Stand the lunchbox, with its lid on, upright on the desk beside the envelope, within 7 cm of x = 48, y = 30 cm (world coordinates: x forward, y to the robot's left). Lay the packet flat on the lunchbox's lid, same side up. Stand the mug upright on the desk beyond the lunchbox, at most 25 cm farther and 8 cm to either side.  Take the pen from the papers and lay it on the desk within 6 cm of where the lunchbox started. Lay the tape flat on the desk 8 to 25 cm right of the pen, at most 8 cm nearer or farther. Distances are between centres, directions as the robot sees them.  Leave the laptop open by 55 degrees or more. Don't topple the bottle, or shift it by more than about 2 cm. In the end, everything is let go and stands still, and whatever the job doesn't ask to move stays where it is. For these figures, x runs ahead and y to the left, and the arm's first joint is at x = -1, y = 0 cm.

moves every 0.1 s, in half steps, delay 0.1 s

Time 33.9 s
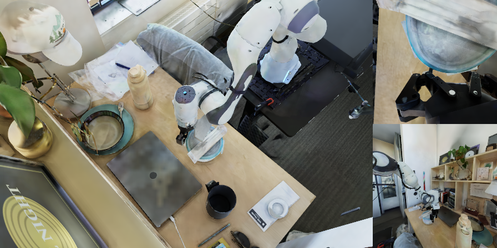C564 R499795382501600501454502411068e577657434

R577500457
R581500455
R569500460
R575500455
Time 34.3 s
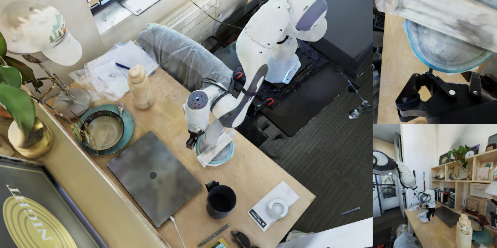C564 R510795377501600502454502411068e581656434

R579500453
R569500458
R575500455
R579500451
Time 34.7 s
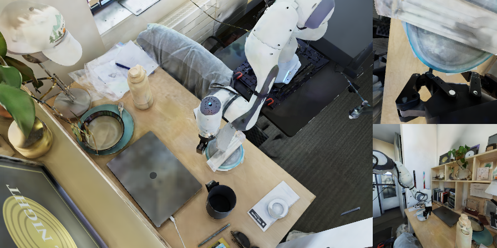C564 R519795372501600502454502411068e585654433

R567500456
R573498453
R577498451
R567498458
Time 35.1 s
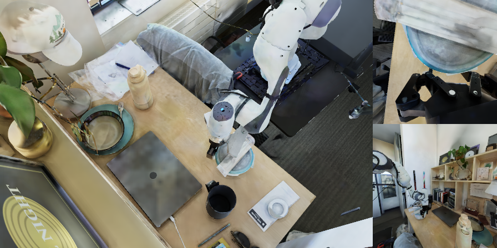C564 R530795366501600502454502411068e589653433

R573500453
R577500451
R565500458
R565500458
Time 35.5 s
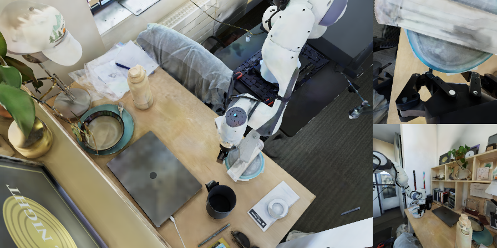C564 R540795361501600502454502411068e592653432

R563500458
R534474472
R509450487
R497414492496496502500
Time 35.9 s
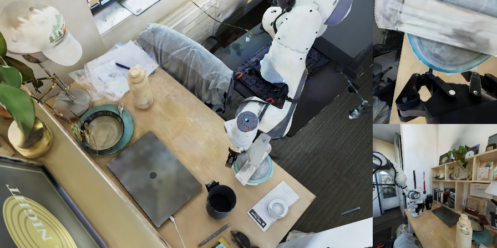C564 R548794357500600502454502411068e595652432

R496384496498488500500
R507384492498474498500
R513398485500462498500
R524428470500452498500
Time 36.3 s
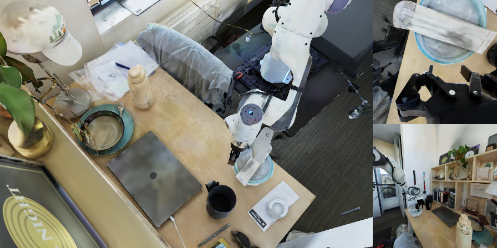C564 R547782355499600500459500409068e596648438

R533454454502448498500
R544480433502446498500
R549494419502444500500
R550504411502444500500
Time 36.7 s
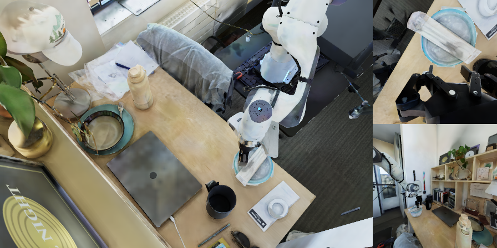C564 R554772350500600499486499401068e598645443

R548512405504444500500
R529514428504462500500
R527516426504462500500
R531516422504456500500
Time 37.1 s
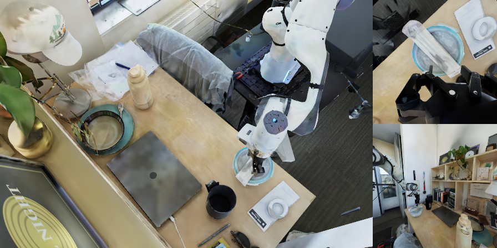C564 R562772340500600498511498401068e600647438

R522514435504466498500
R529514426504462498500
R535514418504458498500
R525514431504466500500
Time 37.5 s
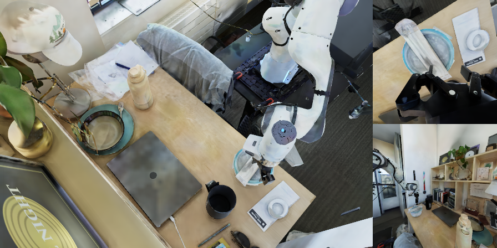C564 R568772333500600499530499404068e600650434

R533516426504462500500
R537516420504458500500
R526516434502466498500
R533518426502462498500
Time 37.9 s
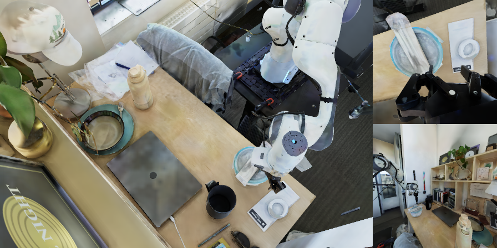C564 R574773325499600499547499412068e600653429

R535520420504458498500
R537530420504450498500
R537542420504448498500
R529558432504448498500
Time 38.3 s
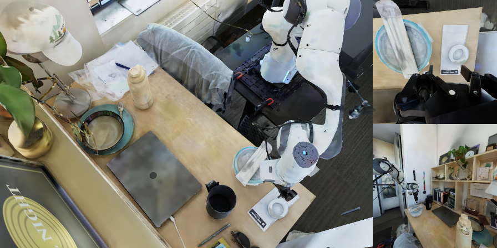C564 R580774316499600499565500424068e601657424

R518566445504452498500
R509564456502460498500
R502558466502468498500
R498550470500474496500
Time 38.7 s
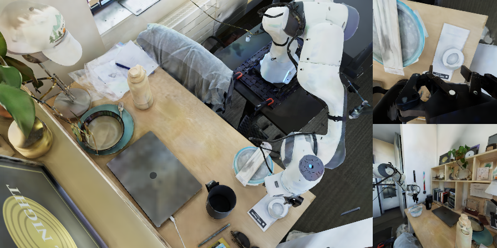C564 R584781312499600501581501441068e601663418

R496542472498478496500
R496538472498482496500
R496536472496484498500
R498536472496486498500
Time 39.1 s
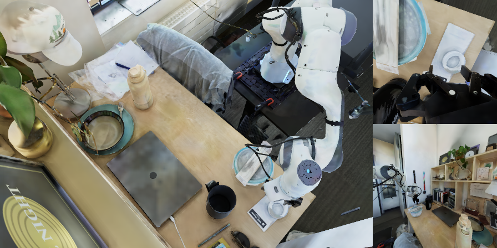C564 R584785311499600502587502450068e600665416

R498536472496486498500
R498536472496488498500
R496530472496492498500
R496524474496496496500
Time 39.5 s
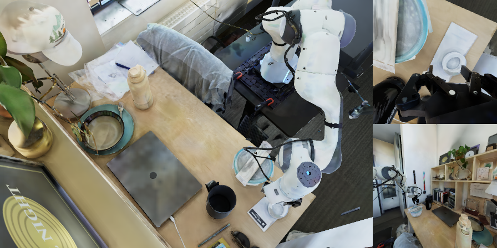C564 R584788311499600502589502455068e599667415

R496520474496498496500
R496518474496498496500
R498518476496498496500
R498518476
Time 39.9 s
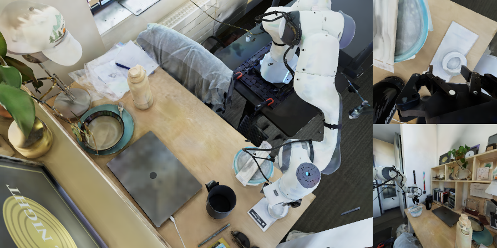C564 R584788310499600502590502456068e599667414

R497516480
R497514484
R501508490
R502502496
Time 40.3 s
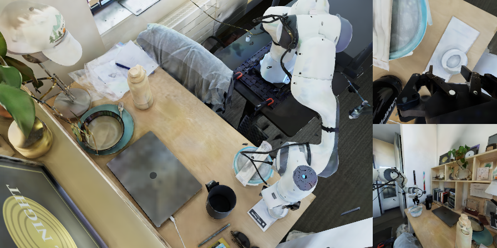C564 R583790308500600501590500457068e598670413

R504496500
R504494502
R502494504
R502496506
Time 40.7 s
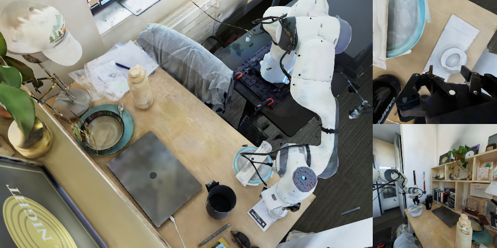C564 R583791307500600500590500457068e597670412

R502496506
R502496506
R502496506
R502496506
R502496506
R502496506
R502498506
R501498508
R501500508
R500500506
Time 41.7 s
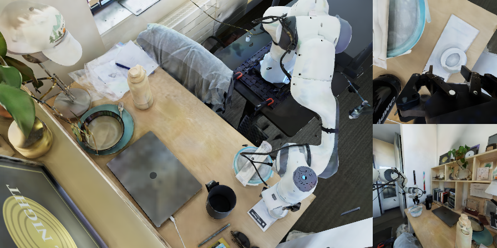C564 R583790307500600500590500457068e597670412

hold
hold
hold
hold
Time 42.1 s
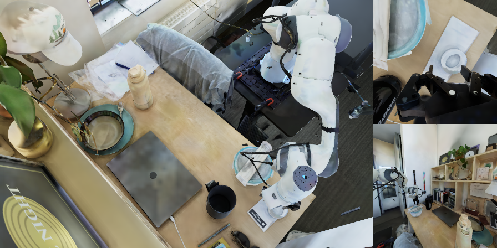C564 R584790308500600501590500457068e598670413

R502522498500500500479
R504540498500500500479
R504550496498500500481
R503556490498500502490
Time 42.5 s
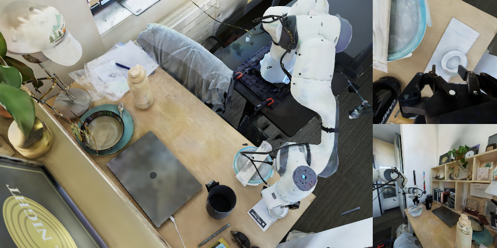C564 R584792309501600502590500457052e598670412

R501556486
R499550484
R497536482
R497530482
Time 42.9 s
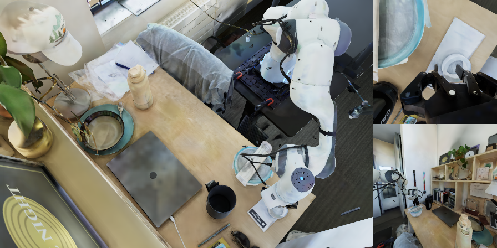C564 R585798310500600502591500458047e598672411

R497528484
R497530484
R497532486
R497534488
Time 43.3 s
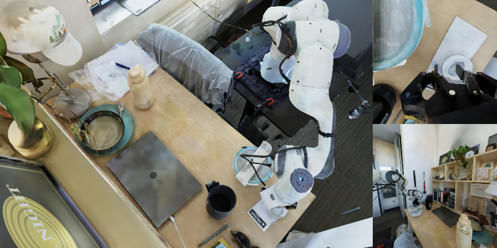C564 R585800310500600502591500457047e598673410

R497528488
R499522488
R499518486
R499514486
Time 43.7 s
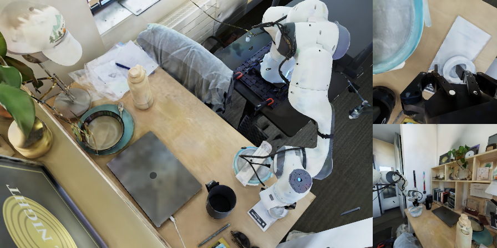C564 R584802310501600502590500457047e597674410

R499514486
R497514486
R497514488
R497510490
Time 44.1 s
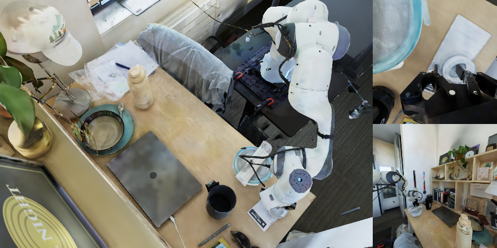C564 R585803310500600501591500458047e598674409

R499506490
R499500492
R499498492
R498498496
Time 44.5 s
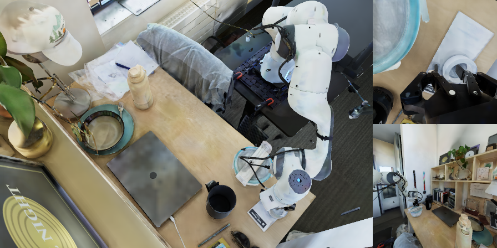C564 R585804309500600501590500457047e597675409

hold
hold
hold
hold
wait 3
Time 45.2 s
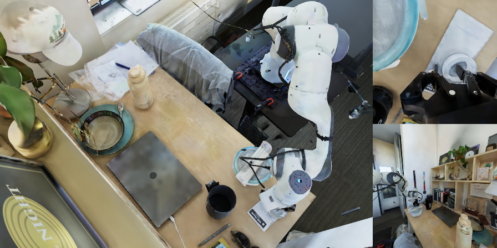C564 R584804308500600500590500457047e598676408

R500498502500500500460
R500498502500500498460
R500498502500500498460
R500498502500500498465
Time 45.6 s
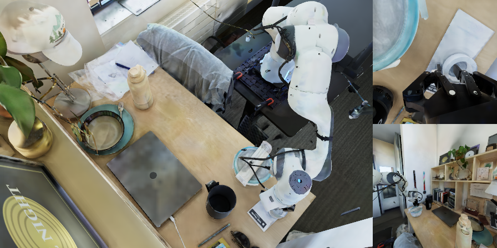C564 R584804308500600500590500457030e598676408

R500498502500500498474
R500498502500500498483
R500498502500500498486
R500500502500500498486
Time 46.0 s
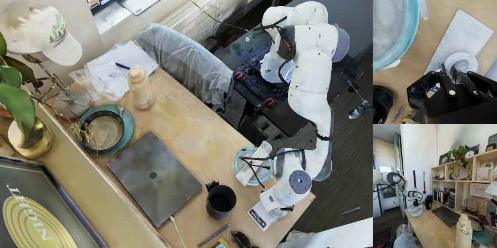C564 R584804308500600500590500457014e597676408

R502500502500500498486
R504498502
R506500502
R506500502
